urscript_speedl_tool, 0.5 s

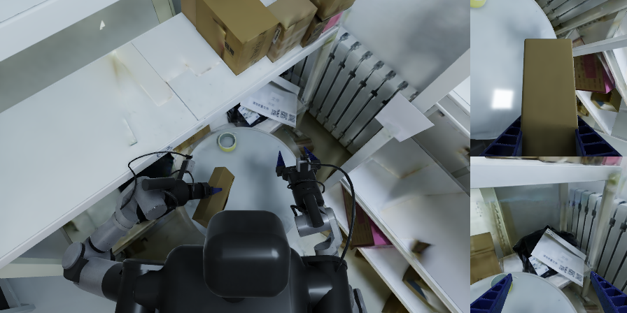R 197 1043 393, -17 24 96, 98 -1 17, 90. L -85 1079 261, 65 70 30, 76 -64 -14, 49. Camera 1430, -1 94 34, 100 1 0

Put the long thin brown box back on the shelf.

speedl(in_tool([-0.055, -0.086, -0.051, 0.30, -0.15, -0.10]), a=5) # right
rq_move(34) # right
speedl(in_tool([0.031, -0.052, 0.115, 0.50, -0.08, -0.47]), a=5) # left
rq_move(234) # left
